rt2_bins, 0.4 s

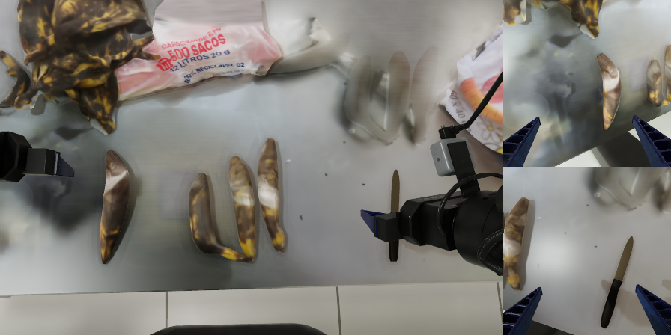R 300 -293 83, 39 30 -87, 19 -95 -24, 103. L 349 199 110, 12 -42 -90, -12 -91 40, 103. Camera 154 9 856, 25 -12 -96, -3 -99 11

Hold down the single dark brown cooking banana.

0 109 123 119 100 149 95 0 128 128 128 128 128 128 0
